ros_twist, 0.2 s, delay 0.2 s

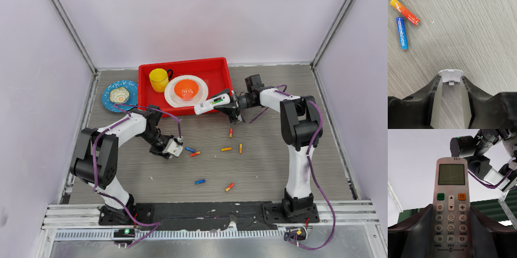R 388 -42 175, -17 98 -10, -99 -17 1, 47. L 232 150 40, -24 -53 -81, -88 47 -5, 26. Camera -176 18 947, 50 3 -86, -1 -100 -4

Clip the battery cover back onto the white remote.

right_twist: {linear: {x: 0.000, y: 0.000, z: 0.000}, angular: {x: 0.00, y: 0.00, z: 0.00}}
right_gripper: {position: 0.036}
left_twist: {linear: {x: 0.006, y: 0.004, z: 0.001}, angular: {x: -0.54, y: 0.12, z: 0.40}}
left_gripper: {position: 0.016}
